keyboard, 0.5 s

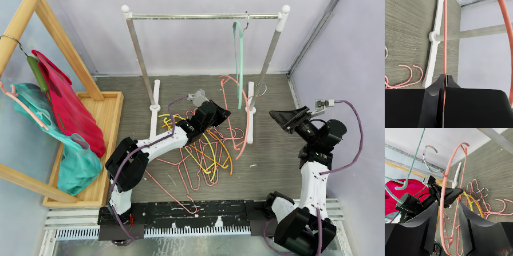R 307 663 401, -54 6 84, 46 85 23, 34. L 153 768 471, 55 39 74, 52 -85 6, 4. Camera 947, 1 89 46, 100 -1 0

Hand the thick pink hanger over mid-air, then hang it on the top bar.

R> a10 r22 s4 q2 j16 x1 L> d29 r15 w16 i1 e1 l15 x4
